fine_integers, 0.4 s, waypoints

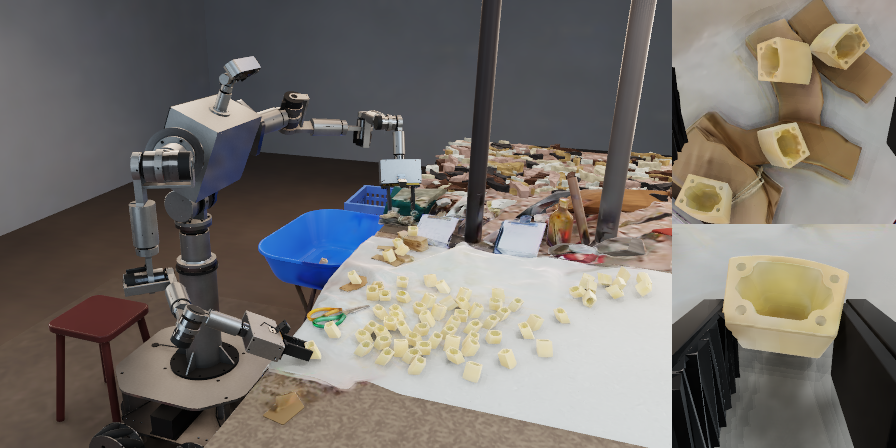R 431 -439 28, 73 49 -47, 58 -82 4, 33. L 482 317 179, 17 -36 -92, -90 -43 1, 72. Camera 967 -1676 858, -32 88 -34, 94 34 0
43065,-43906,2773,-23562,-7773,-14255,3269,48186,31726,17856,24277,-15384,5030,7167

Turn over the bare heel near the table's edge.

42979,-43949,2414,-23466,-7755,-14420,0,48328,31855,17859,24228,-15404,5133,7200
